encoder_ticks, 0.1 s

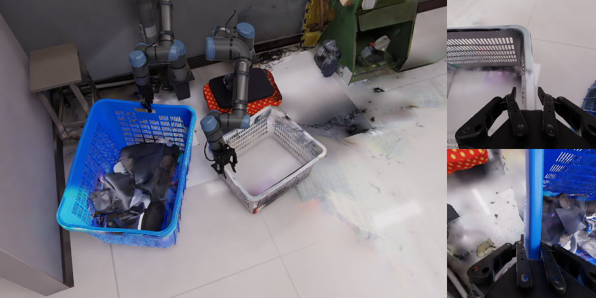R joints -108 -82 -126 -51 92 -80, 377 -479 352, 18 -2 -98, 87 -46 17, 26. L joints -115 -154 -48 -44 111 -35, 836 -202 227, 51 16 -85, 25 -97 -3, 53. Camera 1612 -508 1650, -54 19 -82, 35 94 -1
824,1110,613,1464,3097,1133,26,739,300,1505,1547,3315,1646,53

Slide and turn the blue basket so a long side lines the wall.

812,1108,620,1464,3098,1118,0,735,318,1493,1537,3318,1642,87
